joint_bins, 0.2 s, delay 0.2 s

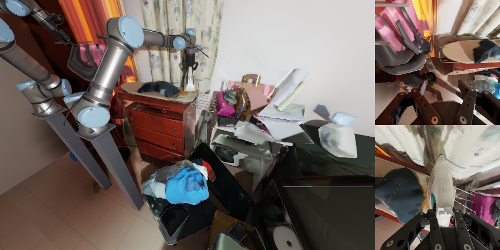R joints -105 -132 -57 -69 101 -39, 773 -568 192, 27 12 -96, 42 -91 0, 36. L joints -47 -55 -111 -86 72 40, 374 324 411, 45 -3 -89, 0 -100 4, 87. Camera -313 -1048 492, 72 34 -60, 42 -91 -1

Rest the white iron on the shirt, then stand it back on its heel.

128 127 127 130 128 130 0 128 128 128 128 128 128 254
